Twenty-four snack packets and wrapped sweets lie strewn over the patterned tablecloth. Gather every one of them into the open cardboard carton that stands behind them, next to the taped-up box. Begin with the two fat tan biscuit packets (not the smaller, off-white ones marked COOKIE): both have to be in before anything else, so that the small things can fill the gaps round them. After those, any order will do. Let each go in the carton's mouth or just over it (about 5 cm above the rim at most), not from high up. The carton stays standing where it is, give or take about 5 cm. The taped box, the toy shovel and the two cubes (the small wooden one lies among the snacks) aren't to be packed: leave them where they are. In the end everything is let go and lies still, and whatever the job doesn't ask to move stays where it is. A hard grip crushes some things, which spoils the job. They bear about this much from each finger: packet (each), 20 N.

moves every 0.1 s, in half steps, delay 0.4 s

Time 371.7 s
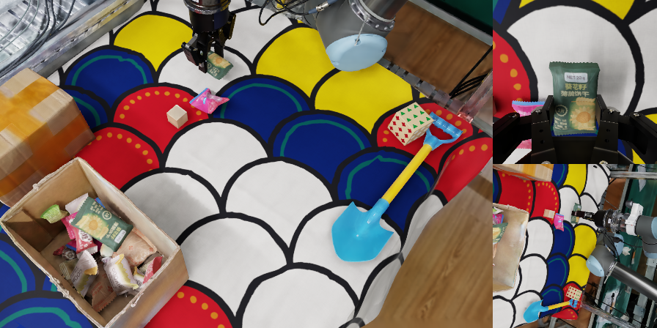C560 R486672413501600500438500422050

R502482499
R500490500
R500494500
R500496500
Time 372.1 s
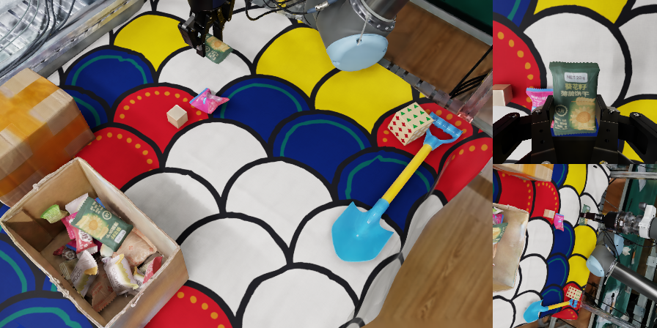C560 R486663413501600500438500422050

hold
hold
hold
hold
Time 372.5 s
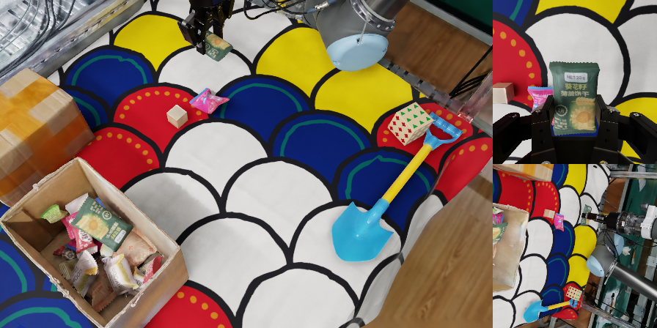C560 R486661413500600500438500422050

hold
R499476498498500501500
R498452497
R496410491497500502500
R493376483495500504500
R482350459496500505500
R472336434496500505500
R452360391
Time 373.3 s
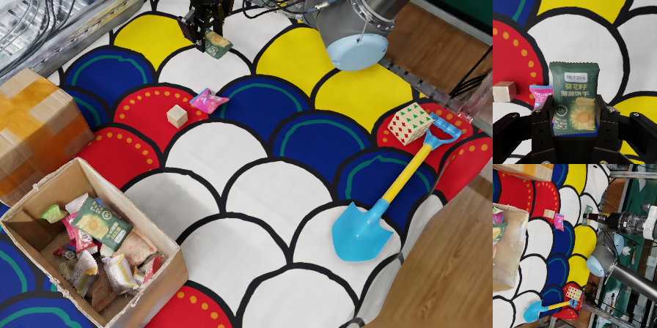C560 R486658412500600499438499422050

R436388359495500504500
R425428330
R417458313495500504500
R412478302495500504500
